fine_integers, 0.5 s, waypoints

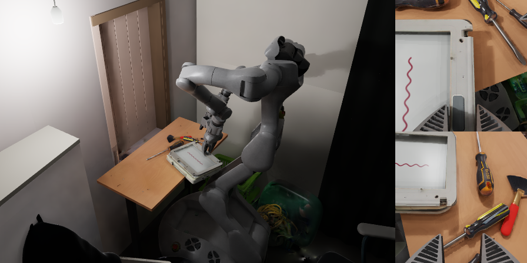R 399 -217 93, 35 40 -84, 84 -53 9, 45. L 326 -70 60, 27 -15 -95, -53 -85 -2, 31. Camera -235 1462 1308, 31 -77 -56, -93 -37 0
39879,-21661,9286,-24784,-14086,-7797,4465,32622,-7030,6001,29173,-8438,4718,3126

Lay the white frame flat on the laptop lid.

39880,-21662,9285,-24788,-14101,-7801,4603,32576,-7032,5874,29154,-8423,4716,4649
